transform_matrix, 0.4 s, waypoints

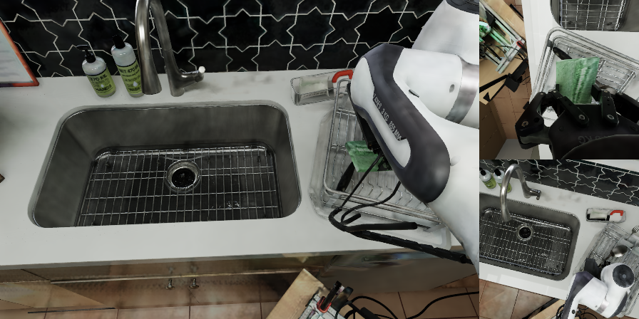R 486 167 428, 0 -1 -100, 70 71 -1, 66. Camera 2 143 993, 40 36 -84, 67 -75 0
matrix: -0.711 0.703 -0.004 0.486 0.703 0.711 -0.008 0.167 -0.003 -0.009 -1.000 0.428; gripper: 0.066

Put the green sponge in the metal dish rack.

matrix: -0.475 0.880 0.001 0.567 0.880 0.475 -0.001 0.103 -0.002 0.000 -1.000 0.359; gripper: 0.025
